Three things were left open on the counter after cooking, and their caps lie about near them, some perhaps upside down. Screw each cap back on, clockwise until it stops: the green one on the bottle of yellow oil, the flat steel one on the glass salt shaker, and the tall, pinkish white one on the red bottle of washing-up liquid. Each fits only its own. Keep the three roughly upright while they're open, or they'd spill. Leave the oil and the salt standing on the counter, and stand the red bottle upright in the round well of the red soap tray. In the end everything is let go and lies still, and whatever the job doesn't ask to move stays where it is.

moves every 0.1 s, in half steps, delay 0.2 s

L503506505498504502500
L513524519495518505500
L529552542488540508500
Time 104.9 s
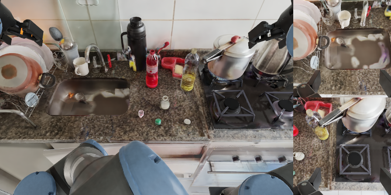C549 R588586375498588547600502500087 L406581374495587549600505500087

L552582562483562513500
L578608575480580519500
L610634579478594522500
L641656574477606524500
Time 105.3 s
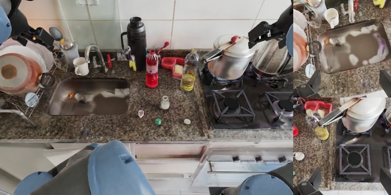C549 R588586375498588547600502500087 L414594384504591542594511467087

L668672561477614526500
L689684536479618527500
L700688508479620527500
L701688479481618525500
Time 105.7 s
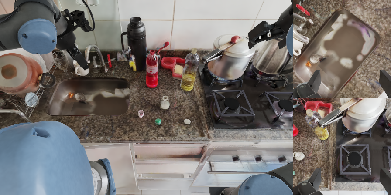C549 R588586375498588547600502500087 L442624395511597522547515413087

L685674454484610523500
L664658438486600522500
L634630433489584518500
L598600441492564513500
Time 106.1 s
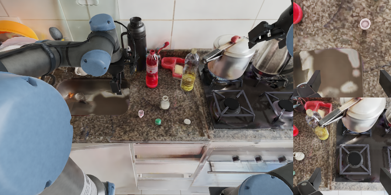C549 R588586375498588547600502500087 L477656389505600505478506403087

L558562458495538507500
L526528480497516504500
L507508495
hold
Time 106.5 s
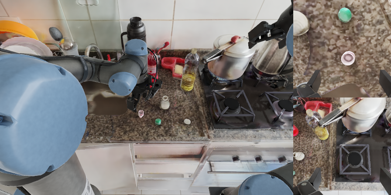C549 R588586375498588547600502500087 L490669381500600500450500414087

hold
hold
L502512500500500500460
L504522501500500500460
L504532499500500500461
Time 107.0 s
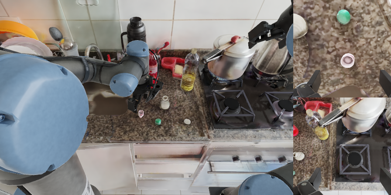C549 R588586375498588547600502500087 L490670381500600500450500414087

L504532499500500500476
L502532498500500500491
L500532500
L500532500
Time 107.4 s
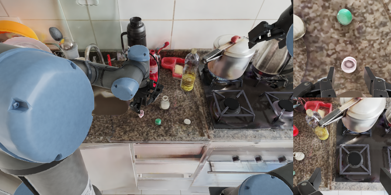C549 R588586375498588547600502500087 L491675381500600500450500414047

L500530500
L500522498
L500514498
L500512500
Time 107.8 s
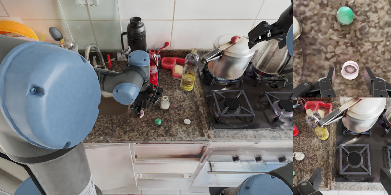C549 R588586375498588547600502500087 L491680381500600500450500414048

L500508500
L500506498
L500500498500500500460
L500500500500500500460
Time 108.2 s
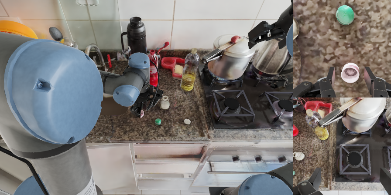C549 R588586375498588547600502500087 L491682381500600500450500414048

L500500500500500500460
L500500500500500500467
L500502500500500500472
L500502500500500500472
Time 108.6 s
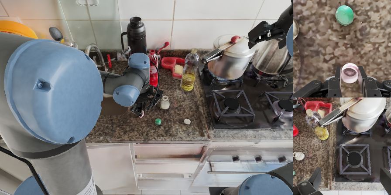C549 R588586375498588547600502500087 L491682381500600500450500414028

L500490500500500500472
L500478500
L500466500
L500464502
L500464502
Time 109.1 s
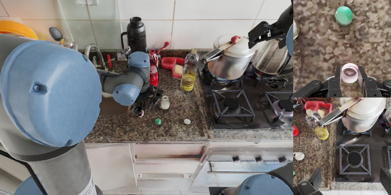C549 R588586375498588547600502500087 L491679381500600500450500414028

L500466502
L500476502
L500488502
hold
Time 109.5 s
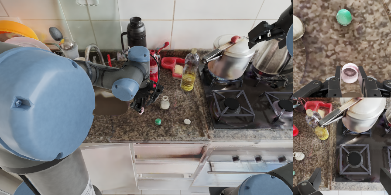C549 R588586375498588547600502500087 L491674381500600500450500414028

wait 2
L502496502498502500490
L505490507494504499490
L511480516491506496490
L516468523485510493490
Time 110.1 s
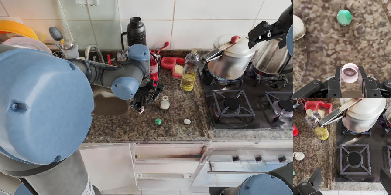C549 R588586375498588547600502500087 L491673381500600499449499414028

L521456528479512492490
L523444529475514489490
L525432531474514487490
L525420529473514483490
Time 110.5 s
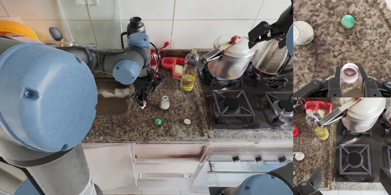C549 R588586375498588547600502500087 L494665386504599487443492418028

L524410527471514482490
L522402522471514481490
L521396518473514479490
L520394516476512477490
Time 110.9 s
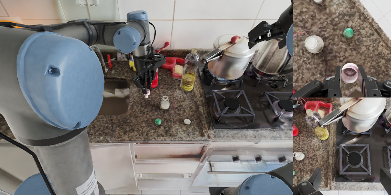C549 R588586375498588547600502500087 L499649391513594469435485426028

L517396509477510480490
L513402506479506480490
L512412502481506482490
L510426502485504483490
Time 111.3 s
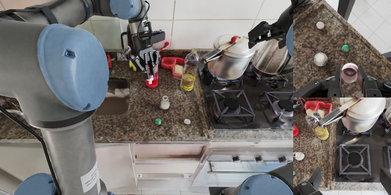C549 R588586375498589547600502500087 L502629393522586455428484433028

L508444501488504488490
L504466501493500493490
L502486500
hold
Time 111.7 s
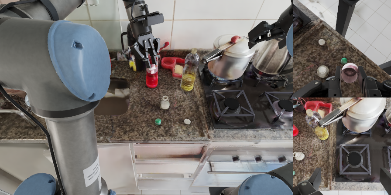C549 R588586375498589547600502500087 L503618393528580448425485436028

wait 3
L501500496496500497490
L501498482488500488490
L506492465474500473490
L511480453463496459490
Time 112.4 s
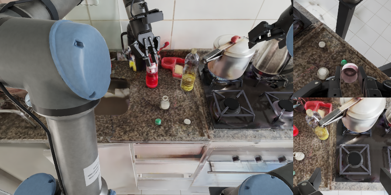C549 R588586375498589547600502500087 L503617392530578446425485436028

L516464456457488447490
L518450469456478439490
L519438493461468436490
L517434519464458439490
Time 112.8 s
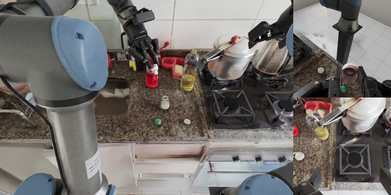C549 R588586375498589547600502500087 L506611384554550432425492434028

L510436545471452446490
L503448560476450455490
L496462566482454466490
L491476559486462477490
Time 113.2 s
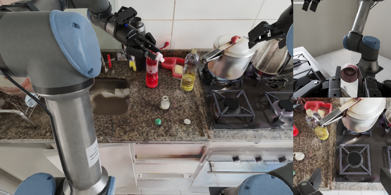C549 R588586375498589547600502500087 L508600390583513446446501416028

L491486541492474486490
L494496519497488495490
L499500504
hold
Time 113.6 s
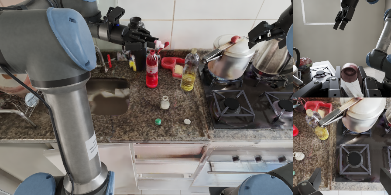C549 R588586375498589547600502500087 L507596398593500462462500407028

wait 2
R497500504
R490500510501502504500
R480502523504504509500
R467502535505506515500
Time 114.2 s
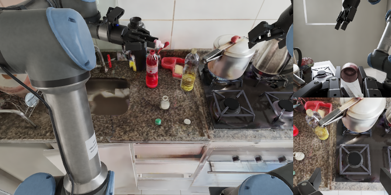C549 R588586375498588547600502500087 L507596398593501462462500407028

R459504545507506518500
R447504555508506524500
R440504562509508526500
R431506569510510532500
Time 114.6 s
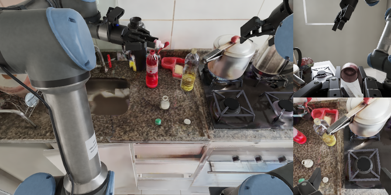C549 R581586383491586551599513497087 L507596398593501462462500407028

R426504572510510534500
R421504575511508539500
R417504574511508539500
R414504572511506543500
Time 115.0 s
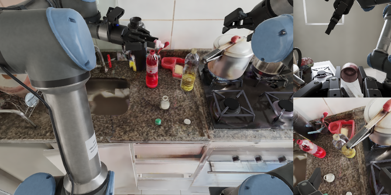C549 R568586396476578557594534493087 L507596398593501462462500407028

R411504565508504544500
R412504561508502546500
R413504553506502546500
R415504544506500548500
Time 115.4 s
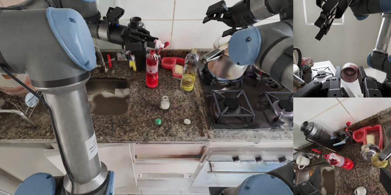C549 R552587408458565563581559493087 L507596398593501462462500407028

R417504534504498547500
R422506525504494547500
R426506513502492545500
R433508502500490543500
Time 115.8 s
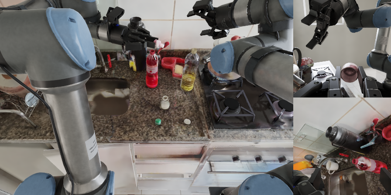C549 R537587415440548564560580496087 L507596398593501462462500407028

R439510491499490540500
R444512484499486538500
R450514475499484536500
R455514467498484534500
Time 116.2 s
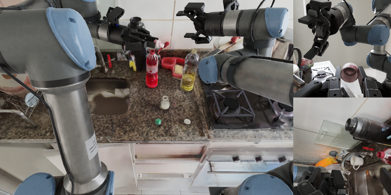C549 R525589415426530560537593499087 L507596398593501462462500407028

R462516461497484530500
R467518457497484528500
R474520455498484524500
R478520453496484522500
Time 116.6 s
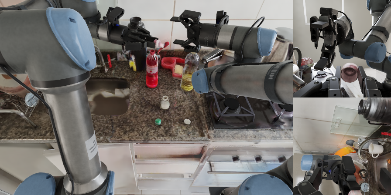C549 R518591408415514551518598501087 L507596398593501462462500407028

R482518456497484518500
R485518459498486514500
R490516464498488512500
R494514468498490510500
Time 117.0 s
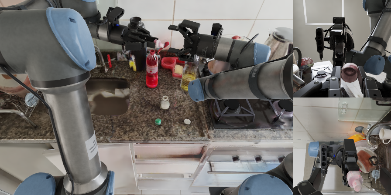C549 R515594400410504543505600501087 L507596398593501462462500407028

R496510479499492508500
R498508487
R499504494
hold
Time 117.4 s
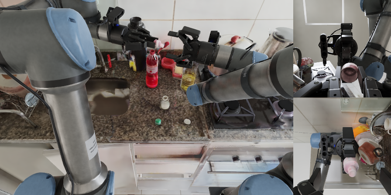C549 R513596396407500538500600500087 L507596398593501462462500407028

hold
hold
hold
R493500503500500500460
R487500504500500500460
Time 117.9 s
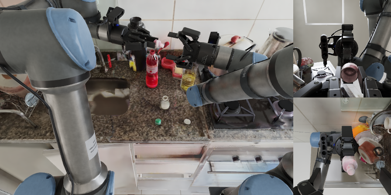C549 R513596395407500538500600500087 L507596398593501462462500407028

R483500505500500500460
R487502504500500500476
R489502506500500500492
R489502506
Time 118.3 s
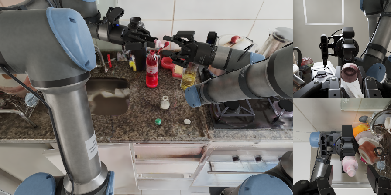C549 R511596396407500538500600500047 L507596398593501462462500407028

R489500506
R489500504
R491500504
R491500504
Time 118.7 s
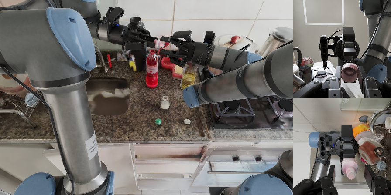C549 R509597397408500538500600500047 L507596398593501462462500407028

R491502504
R491502504
R493502505
R495500505
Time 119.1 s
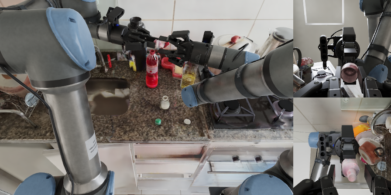C549 R508597397407500538500600500047 L507596398593501462462500407028

R493500503
R493500503
R493500503
R495500505
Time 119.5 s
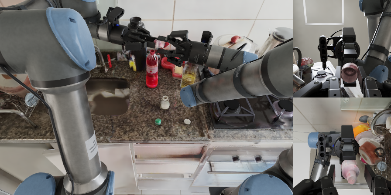C549 R507597397407500538500600500047 L507596398593501462462500407028

R495500503
R495500503
R495500503
R495500503
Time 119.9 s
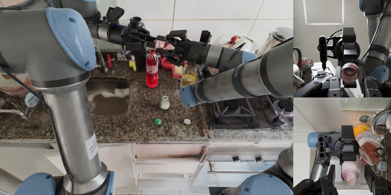C549 R506597398407500538500600500047 L507596398593501462462500407028

R495500503
R495502503
R497502504
R498502502
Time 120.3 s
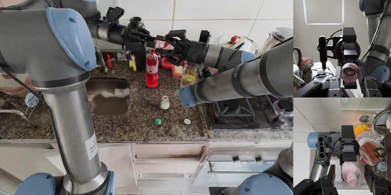C549 R505596398407500538500600500047 L507596398593501462462500407028

R498500502500500500460
R498500502500500500460
R500500502500500500460
R500500500500500500468
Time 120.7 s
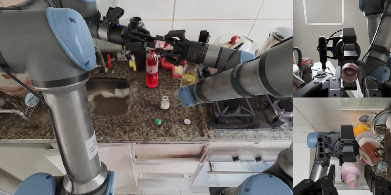C549 R505597398407500538500600500032 L507596398593501462462500407028

R500498500500500500471
R500498500500500500471
R500498500500500500471
hold
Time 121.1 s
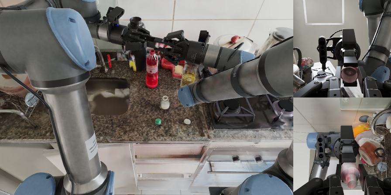C549 R505597398407500538500600500028 L507596398593501462462500407028

L500502500500500500540
L500502500500500500540
L500500500500500500540
L500500502500500500540
R507500497 L493500503500500500540
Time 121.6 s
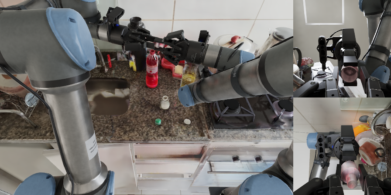C549 R505597398407500538500600500028 L507596398593501462462500407047

R511500496 L487500506500500500529
R516500493 L482500507500500500517
R516500493 L484500509500500500505
R511500496 L491500506
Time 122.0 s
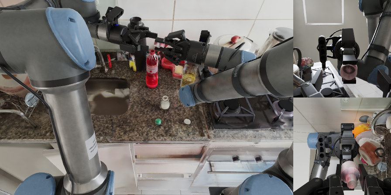C549 R506596398407500538500600500028 L505596399592501462462500408087

R511494496 L489494506
R513486494 L484486507
R511476494 L486476508
R507472495 L493472505
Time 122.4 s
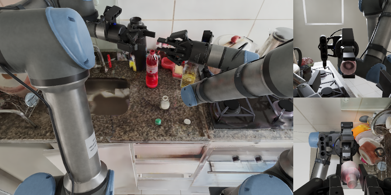C549 R509595397407500538500600500028 L503595399592501462462500408087

R500480498 L498480502
R500490500 L498490502
hold
hold
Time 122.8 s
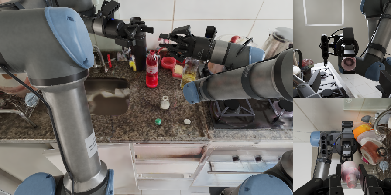C549 R509592397407500538500600500028 L503591400592501462462500408087

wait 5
L500502500
L498508498500500502500
L496518499501498508500
L494526499500496512500
L494530501501494516500
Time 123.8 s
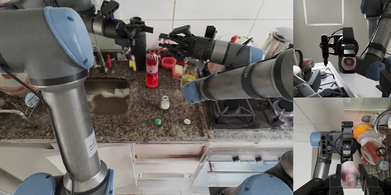C549 R509592397407500538500600500028 L502593400593502462462499407087

L494536501501492518500
L491538504502490523500
L489538506502488523500
L488534510502486523500
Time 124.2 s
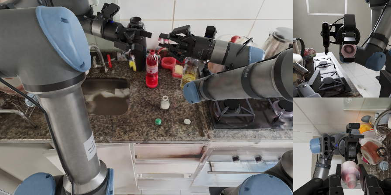C549 R509592397407500538500600500028 L501599400593513466467496406087

L488532512500482522500
L487528514500480522500
L487524514500478520500
L487518514503478517500
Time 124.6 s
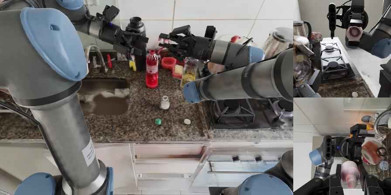C549 R509592397407500538500600500028 L498605402593527476477493403087

L488512512501478514500
L490508512502480513500
L492504509500482510500
L493502507501486506500
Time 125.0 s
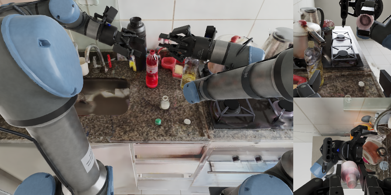C549 R509592397407500538500600500028 L496608405592537489491493401087

L493500503501488504500
L495500503502492502500
hold
hold
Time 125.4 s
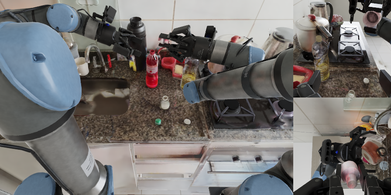C549 R509592397407500538500600500028 L495608406591540497499494400087

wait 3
L502502502
L501508508
L499518516500498502500
L497528526500496502500
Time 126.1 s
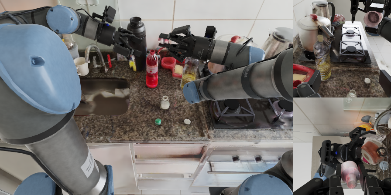C549 R509592397407500538500600500028 L495608406591540497500494400087

L496538534499494504500
L495546540500492502500
L494552544502490502500
L493556548502488502500
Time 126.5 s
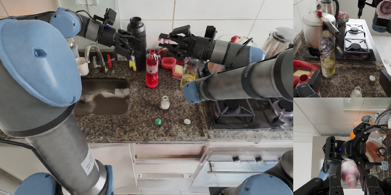C549 R509592397407500538500600500028 L494614412591542501503494400087

L493560550502488502500
L493564550502488502500
L495564548502486500500
L496564546502486500500
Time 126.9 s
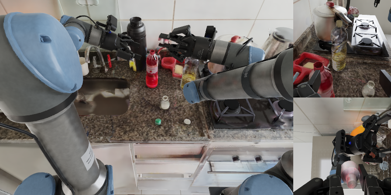C549 R509592397407500538500600500028 L492624421590543508511496401087

L497562540500486500500
L498562536502486500500
L499560530502484498500
L500558524503486496500
